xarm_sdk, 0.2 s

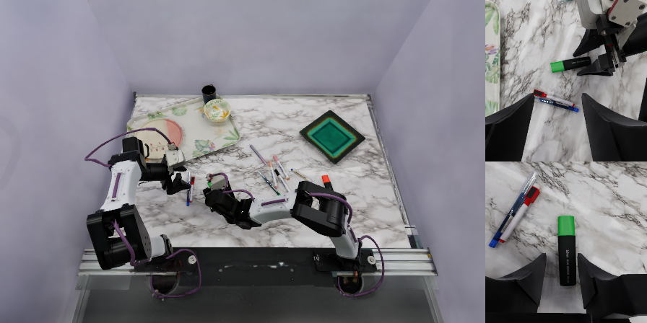R 235 144 33, 75 43 -50, 49 -87 0, 45. L 251 239 143, 28 -82 -50, -94 -33 1, 65. Camera -160 54 966, 50 -1 -87, 0 -100 1
right.set_servo_cartesian([234.8, 143.6, 32.7, -179.5, -60.1, 29.0])
right.set_gripper_position(454)
left.set_servo_cartesian([251.4, 239.0, 143.0, 178.4, -60.2, -69.3])
left.set_gripper_position(659)

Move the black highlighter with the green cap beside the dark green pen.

right.set_servo_cartesian([233.3, 134.7, 13.3, -182.2, -58.5, 32.4])
right.set_gripper_position(449)
left.set_servo_cartesian([251.3, 239.0, 142.9, 178.5, -60.2, -69.4])
left.set_gripper_position(655)
